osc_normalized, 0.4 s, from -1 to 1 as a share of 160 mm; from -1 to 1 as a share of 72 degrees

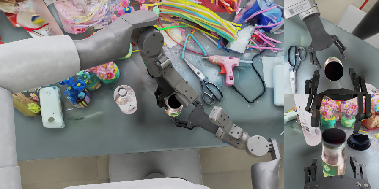R 290 -107 72, 56 80 -22, 82 -57 0, 71. L 307 -87 149, -41 -28 -86, -57 82 1, 65. Camera 151 -24 912, 23 4 -97, -6 -100 -6

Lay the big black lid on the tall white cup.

[-0.101, -0.147, 0.041, -0.003, 0.001, -0.001, -1.00, 0.025, 0.024, 0.134, -0.001, -0.002, 0.002, -0.81]
